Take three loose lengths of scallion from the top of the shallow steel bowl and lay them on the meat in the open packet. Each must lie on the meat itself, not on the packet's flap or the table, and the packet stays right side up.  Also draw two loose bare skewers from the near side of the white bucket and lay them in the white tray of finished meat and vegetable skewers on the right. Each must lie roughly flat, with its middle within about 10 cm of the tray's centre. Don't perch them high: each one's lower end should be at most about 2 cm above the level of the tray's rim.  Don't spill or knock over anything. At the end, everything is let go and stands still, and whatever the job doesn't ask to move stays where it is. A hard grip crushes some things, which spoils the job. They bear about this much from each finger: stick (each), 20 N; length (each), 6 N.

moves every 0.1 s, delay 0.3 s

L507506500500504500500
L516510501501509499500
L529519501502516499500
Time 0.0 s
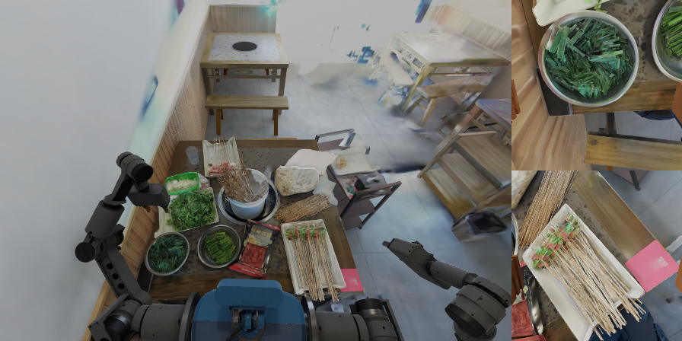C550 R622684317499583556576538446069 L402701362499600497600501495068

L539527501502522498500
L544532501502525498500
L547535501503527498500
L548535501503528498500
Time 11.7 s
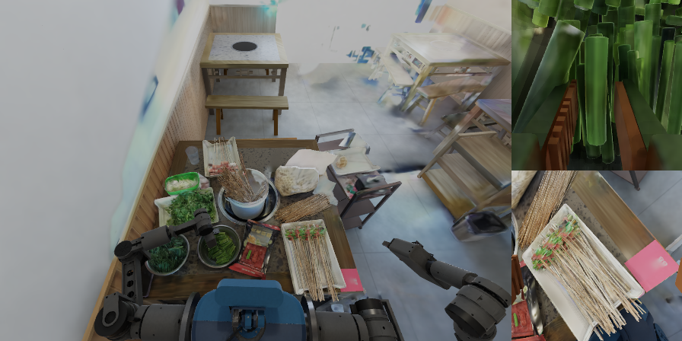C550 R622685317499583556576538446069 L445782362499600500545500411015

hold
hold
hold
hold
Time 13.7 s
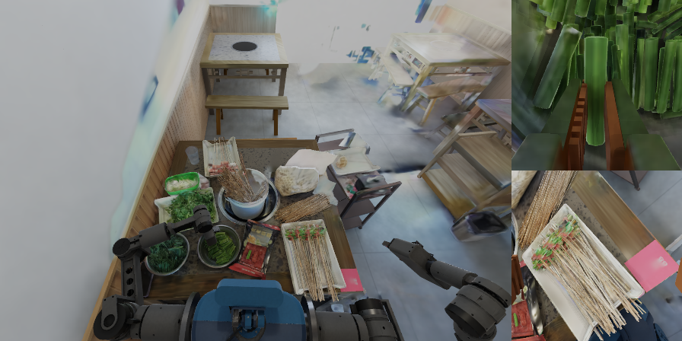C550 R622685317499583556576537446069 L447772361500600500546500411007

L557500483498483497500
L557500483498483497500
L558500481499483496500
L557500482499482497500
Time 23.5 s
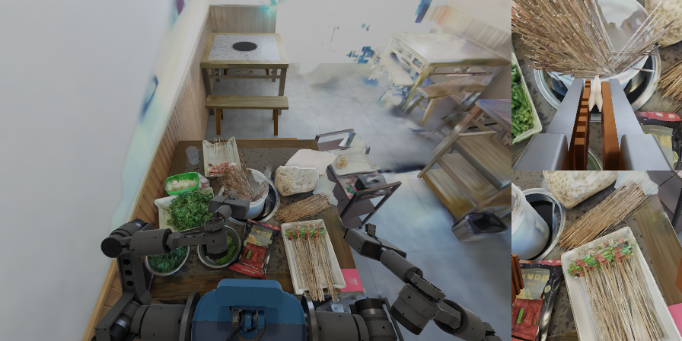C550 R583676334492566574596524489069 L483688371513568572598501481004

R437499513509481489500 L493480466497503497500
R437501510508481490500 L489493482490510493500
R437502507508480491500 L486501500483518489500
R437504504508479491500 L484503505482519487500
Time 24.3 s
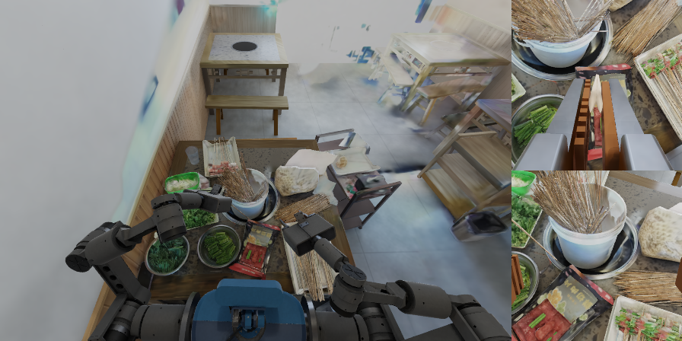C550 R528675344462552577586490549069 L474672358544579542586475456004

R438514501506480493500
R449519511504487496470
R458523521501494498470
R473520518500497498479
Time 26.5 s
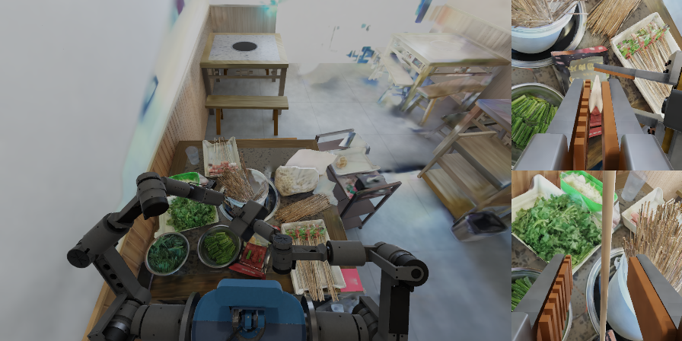C550 R480694361442551564559472576024 L472672359551579532581467452004

R500500500500500500495
R500500500500500500495
R500500500500500500495
R500500500500500500495
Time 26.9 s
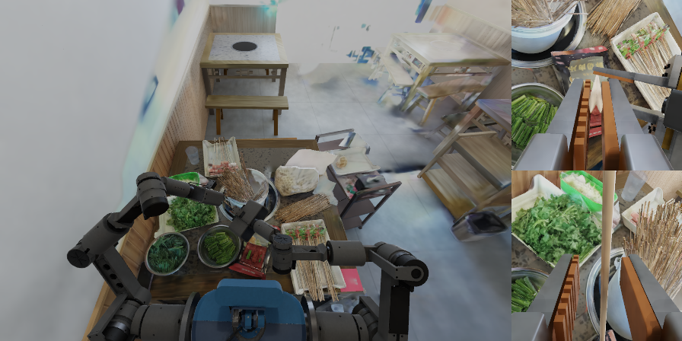C550 R480694361442551564559472576017 L472672359551579532581467452004

R500500500500500500495
R500500500500500500495
R500500500500500500495
hold
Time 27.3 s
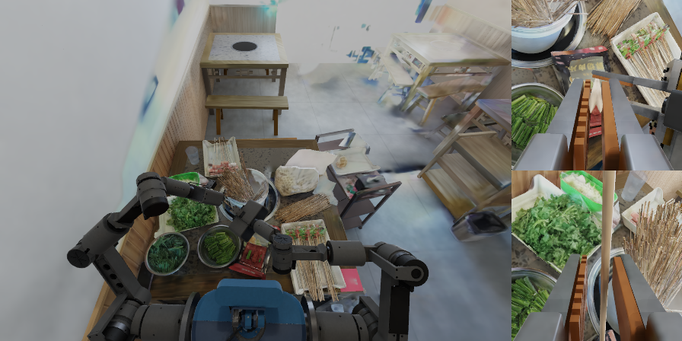C550 R480694361442551564559472576010 L472672359551579532581467452004

hold
hold
hold
hold
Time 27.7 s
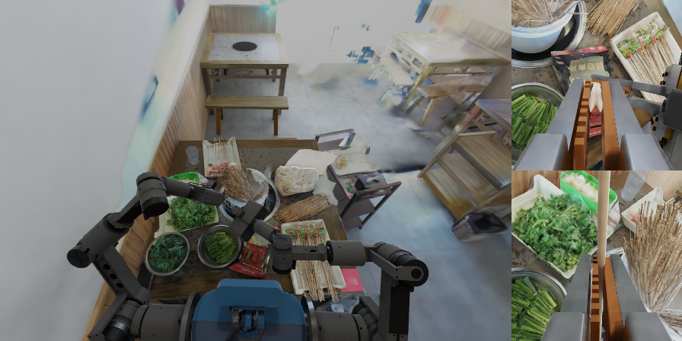C550 R480694361442551564559473576002 L472672359551579532581467452004

hold
hold
hold
L500500500500500500514
L500500500500500500510
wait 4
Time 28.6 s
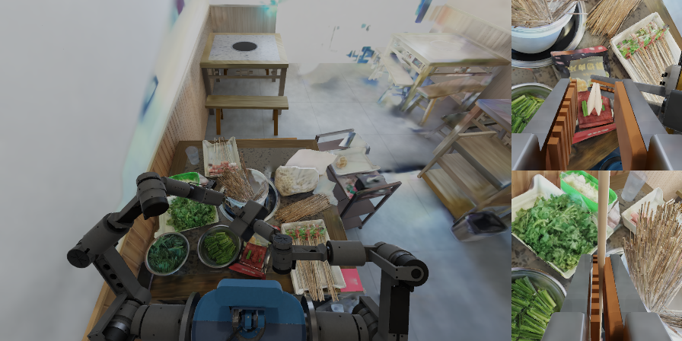C550 R480694361442551564559472576002 L472672359551579532581467452015

R504508500 L494491496
R508515500 L488482492
R520516502496504498500 L473479491500500500514
R530516502491508497500 L461479491500500500514
R545516501486512496500 L466487495500500500515
R558517501482515495500 L475495499500500500511
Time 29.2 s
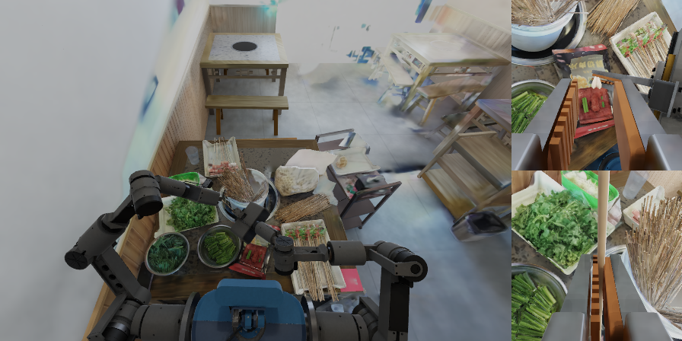C550 R482698361443552563559473576002 L468668357551580532581467452020

R562519501481517495500 L488499500
R562520500481517494500 L497500500
R560524499481516494500
R558529497481516495500
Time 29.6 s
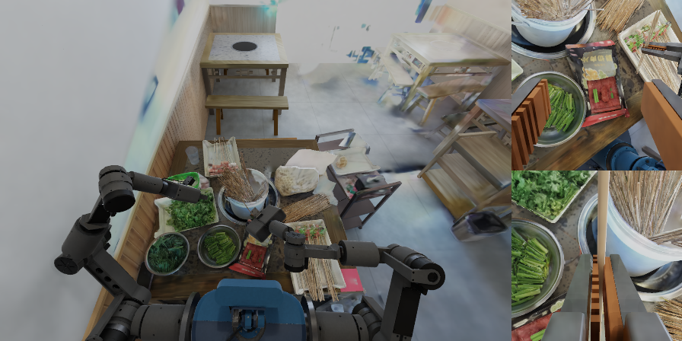C550 R503706361458569559572486568002 L455663356552579532581466453040

R556534496481516495500
R553536496481516494500
R552539494481516494500
R550541493482516495500
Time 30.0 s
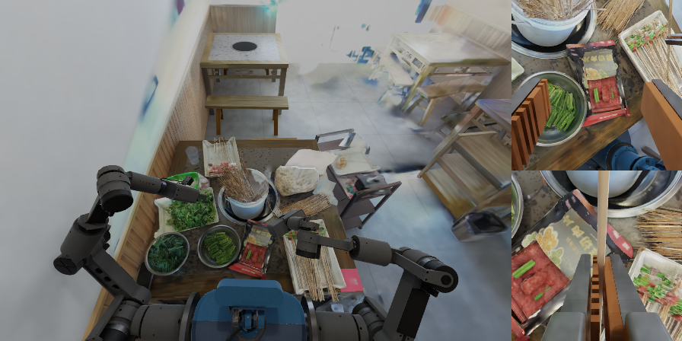C550 R532720359480589542588497548002 L455663356552579532581466453040

R550542494482515495500
R551543493481515494500
R541546495485513496500
R531550496488510497500
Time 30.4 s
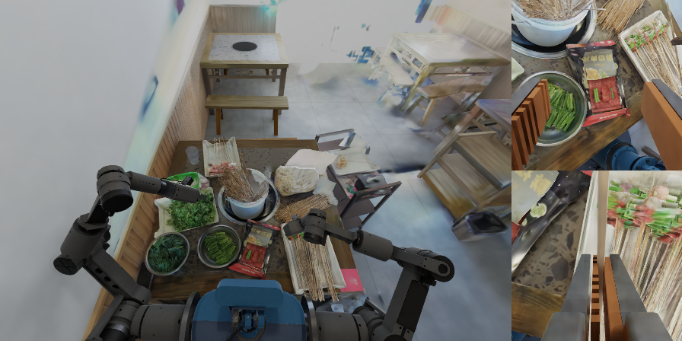C550 R552735355493597521596501529002 L455663356552579532581466453040

R516548498493505498500
R504543500
R500531500
R500520499
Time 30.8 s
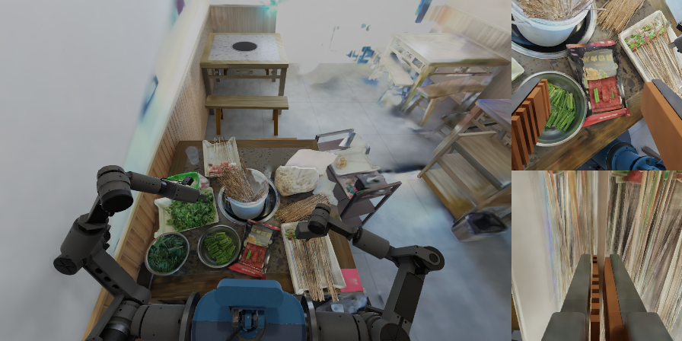C550 R568758353500600501599500512002 L455663356552579532581466453040

R500510499500500500513
R500502500500500500513
hold
hold
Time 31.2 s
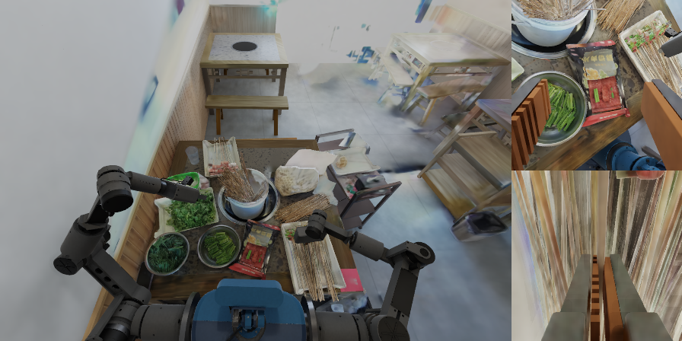C550 R568767353500600500599500512006 L455663356552579532581466453040

hold
hold
hold
hold
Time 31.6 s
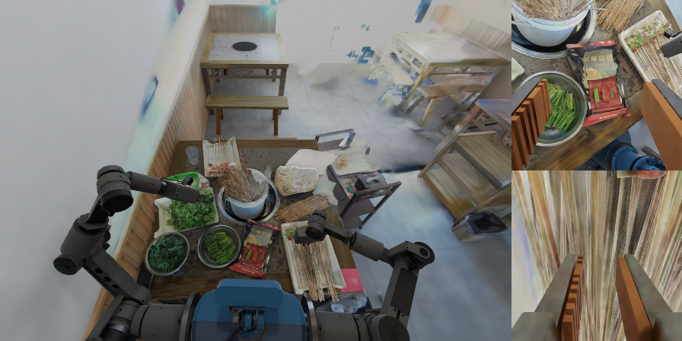C550 R568767353500600500599500512014 L455663356552579532581466453040

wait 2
R501493498
R501485496
R501473493500500500509
R501462491500500500509
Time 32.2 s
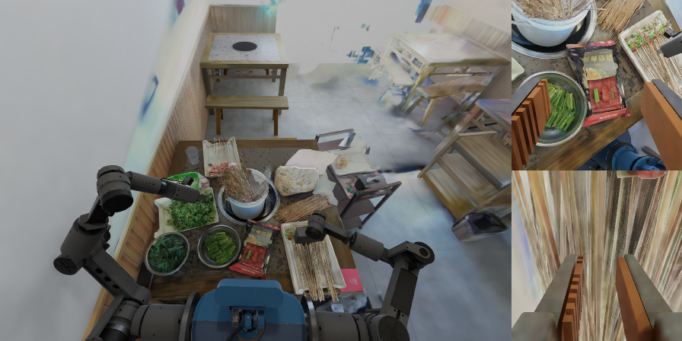C550 R568766353500600501599500512014 L455663356552579532581466453040

R501460491500500500515
R501462491501500500513
R501472493501500500507
R501482496500500500505
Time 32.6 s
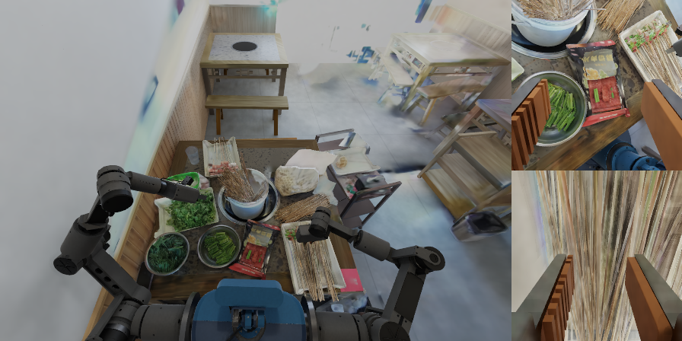C550 R568754350500600500599500512028 L455663356552579532581466453040

R500492498
hold
hold
hold
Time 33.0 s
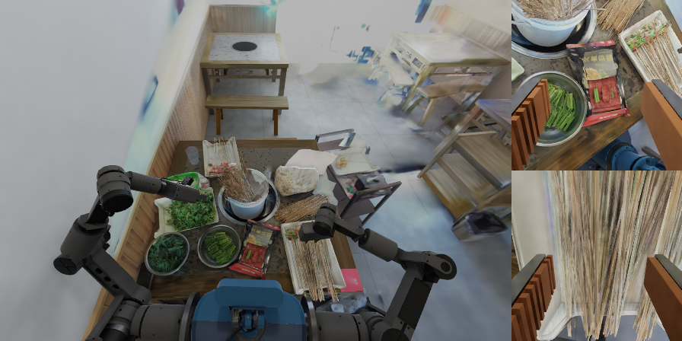C550 R569744347500600500599500511040 L455663356552579532581466453040

hold
hold
hold
hold
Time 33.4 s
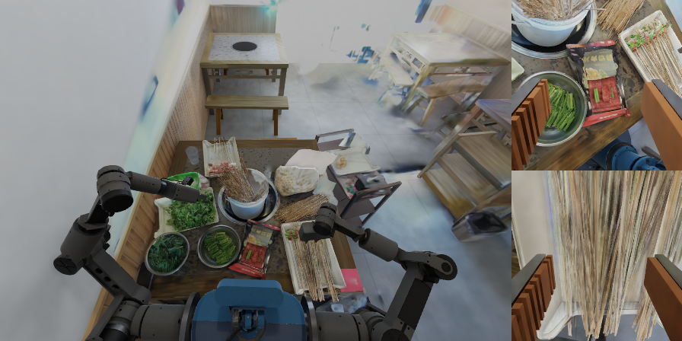C550 R569743347500600501599500511040 L455663356552579532581466453040

hold
hold
hold
hold
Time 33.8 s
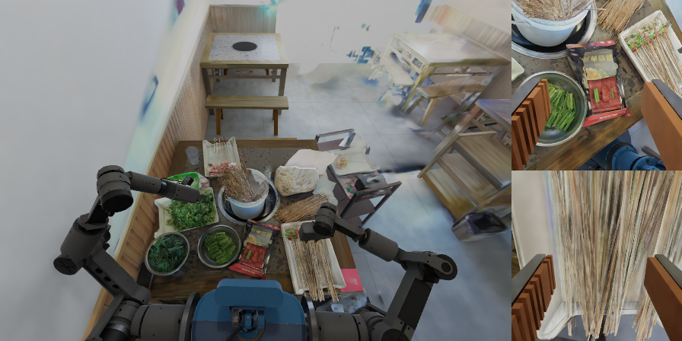C550 R569743347500600501599500511040 L455663356552579532581466453040

hold
hold
